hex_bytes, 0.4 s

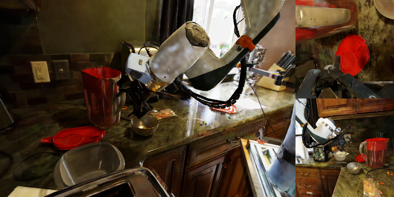R -76 241 523, -54 72 43, 56 69 -45, 76. Camera 413, 1 37 93, 100 -4 0

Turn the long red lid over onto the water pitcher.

742855A9C8C67BC65014D
